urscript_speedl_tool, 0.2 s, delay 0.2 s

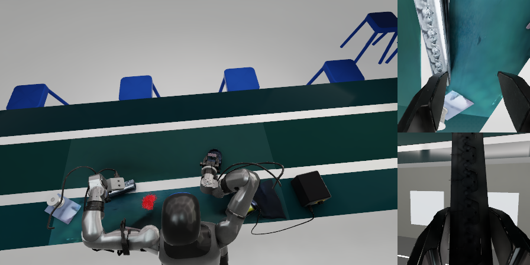R 44 949 436, 16 43 89, -98 2 17, 35. L -417 1006 283, -9 100 -3, 31 0 -95, 51. Camera 1153, -1 86 51, 100 2 0

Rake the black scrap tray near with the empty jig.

speedl(in_tool([0.028, 0.017, -0.024, 0.07, 0.45, 0.34]), a=5) # right
rq_move(255) # right
speedl(in_tool([0.000, 0.000, 0.000, 0.00, 0.00, 0.00]), a=5) # left
rq_move(93) # left
